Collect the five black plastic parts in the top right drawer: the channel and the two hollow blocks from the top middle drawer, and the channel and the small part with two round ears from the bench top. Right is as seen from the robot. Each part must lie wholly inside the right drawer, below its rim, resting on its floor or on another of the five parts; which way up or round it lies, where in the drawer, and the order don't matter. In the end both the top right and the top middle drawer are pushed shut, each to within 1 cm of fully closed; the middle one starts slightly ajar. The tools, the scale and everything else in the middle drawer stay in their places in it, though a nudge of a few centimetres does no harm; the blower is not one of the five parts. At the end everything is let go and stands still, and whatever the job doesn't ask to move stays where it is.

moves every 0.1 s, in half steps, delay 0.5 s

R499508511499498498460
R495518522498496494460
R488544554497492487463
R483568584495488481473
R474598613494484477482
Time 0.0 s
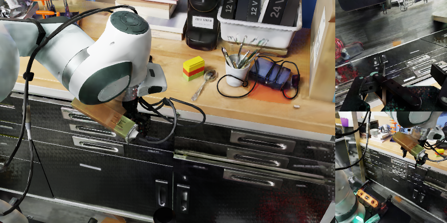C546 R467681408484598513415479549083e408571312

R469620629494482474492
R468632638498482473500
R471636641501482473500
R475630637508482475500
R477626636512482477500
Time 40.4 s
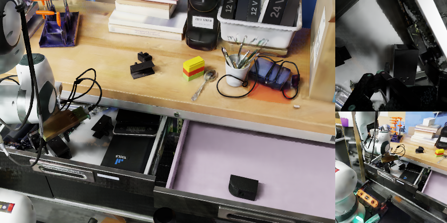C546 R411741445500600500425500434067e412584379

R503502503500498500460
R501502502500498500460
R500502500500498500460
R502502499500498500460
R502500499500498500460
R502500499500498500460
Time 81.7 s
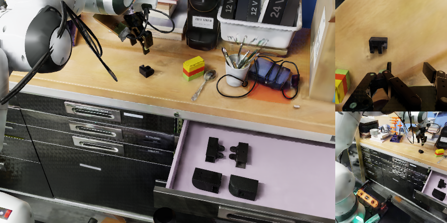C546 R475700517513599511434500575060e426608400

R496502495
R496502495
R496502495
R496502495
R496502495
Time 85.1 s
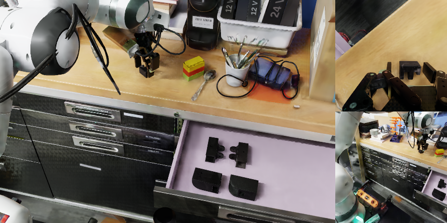C546 R478710499502600498437503577060e431605396

R508504509502500499461
R506504508502500499461
R505504506500500500461
R504504505
R503504503
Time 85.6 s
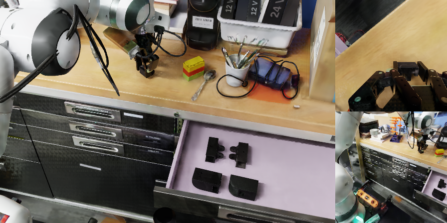C546 R478711500500600499436500577039e431605397

R500504500
R497504497
R497504497
R496504495
R496490495
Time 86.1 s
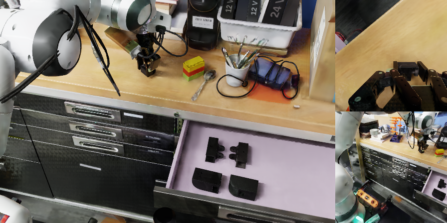C546 R479711501500600501436499577038e431606397

R496476495
R501438492
R504402489497498500490
R525384464497494500490
R543380439497492500490
R575404402497488500490
R597432373497484503490
R611460352495482504490
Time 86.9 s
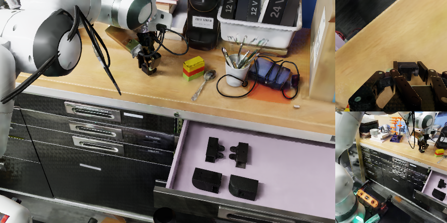C546 R480709502500600501436499577038e432606397

R615476343495480504490
R611486349498480504490
R606490358500478503490
R606496368501478502490
R607500375501478502490
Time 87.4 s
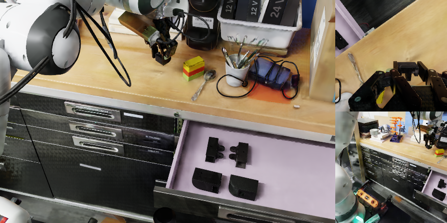C546 R497694491502600501430501571038e435599390

R609508381504478502490
R613514386504478502490
R618522392504480502490
R623528398503480500490
R629532404503480500490
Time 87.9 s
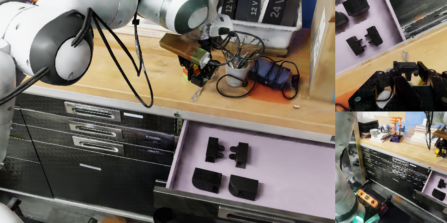C546 R522695467501600498422502563038e443596383

R635534412502478499490
R630556422502480499490
R620578429503482500490
R593612452503486500490
R571636473503490500490
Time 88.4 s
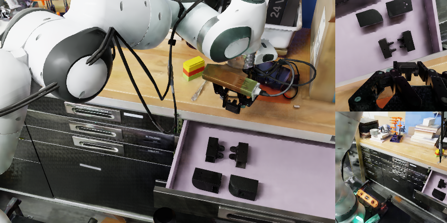C546 R548701442500600499414500551038e455600377

R542642497504494499490
R521638513
R511614520
R509594521
R511568517
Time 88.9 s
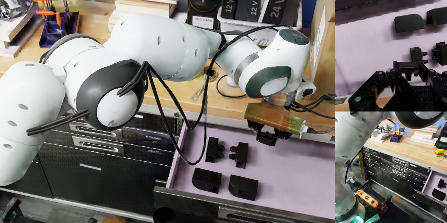C546 R568716426499600498409500542038e466611375

R513550515
R513526513
R512510511
R509502511
R505502509
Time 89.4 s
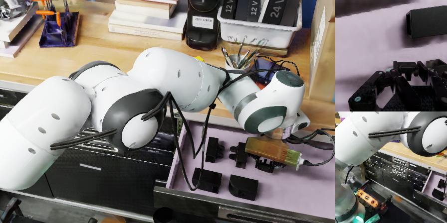C546 R570744425499600498408500540038e473627377

R504502507
R502502509
R502502509
R502504509
R501504507504500502515
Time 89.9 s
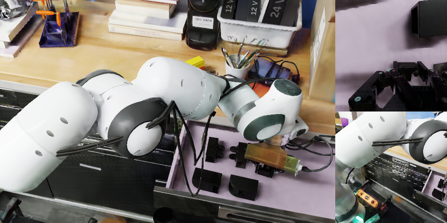C546 R571749426500600498408501539038e474632378

R501504507504500502515
R501504507504500502515
R501502507504502502510
R505494506
R505488503
R504488502
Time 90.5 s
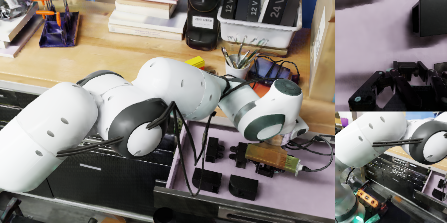C546 R571749426500600498408501539041e474633378

R498490501
R494494499
R494496499
R495496497
R496496495
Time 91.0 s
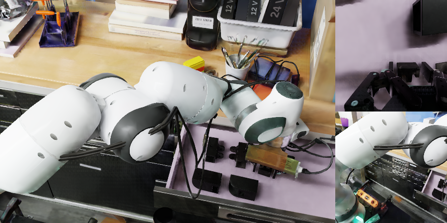C546 R572751427500600500408500540054e475634377

R496496495
R496496495
R496496495
R496498495
R493498495
R493500495
R493500495
R495500497
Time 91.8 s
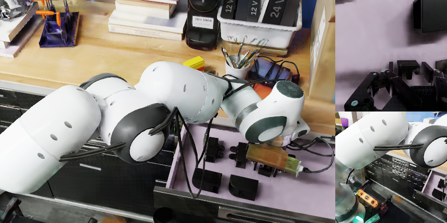C546 R572750427500600501408500540054e475634377

hold
hold
hold
hold
hold
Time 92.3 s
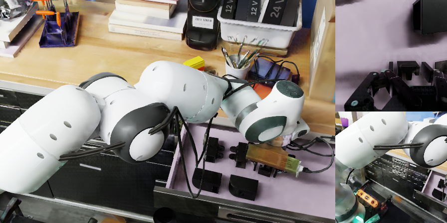C546 R572750427500600500408500540054e475634377

hold
R503488500
R503478500
R502444499
R499416498
R494386492499500498500
R488366489
R466382468497496500500
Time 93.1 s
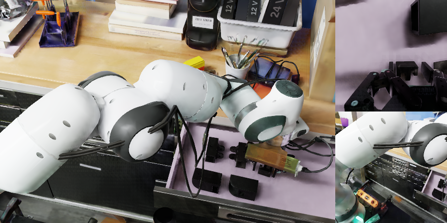C546 R571749427500600500408500540054e475632377

R448406450
R417448418498492501500
R395478392498488501500
R377496373502484499500
R364500361500482497500
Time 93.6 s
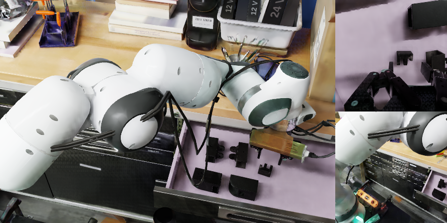C546 R573732427502600500408501540054e472622375

R358496356502482496500
R356490357502482496500
R360486362503482495500
R365486365505482493500
R380502392505484491500
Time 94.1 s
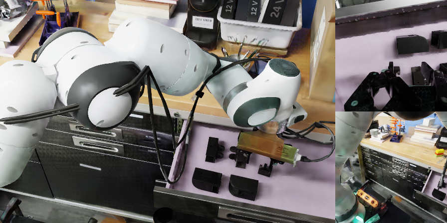C546 R557725410500600498407501536054e462600368

R393516414507486489500
R413542455507488486500
R432560486507492484500
R463558521509494482500
R489550540509496480500
